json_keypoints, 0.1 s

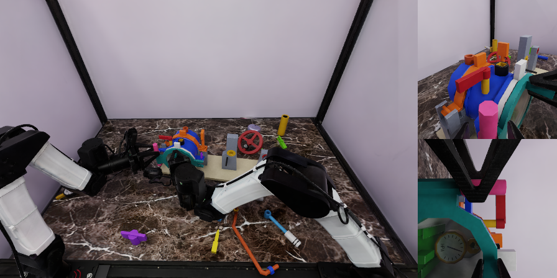R 320 107 150, 94 33 1, -1 -2 100, 13. L 348 189 139, 51 -86 -6, -86 -51 1, 38. Camera -173 -25 634, 76 3 -65, 2 -100 -2
{"right": {"points": [207.0, 67.2, 148.4, 320.2, 107.5, 133.4, 320.0, 107.0, 166.2]}, "left": {"points": [287.1, 292.7, 145.9, 323.0, 174.8, 139.3, 372.8, 204.2, 138.9]}}

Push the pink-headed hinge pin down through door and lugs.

{"right": {"points": [207.0, 67.2, 148.4, 320.1, 107.4, 139.8, 320.0, 107.1, 159.8]}, "left": {"points": [287.2, 293.5, 150.1, 321.7, 175.0, 144.7, 372.8, 204.5, 144.6]}}
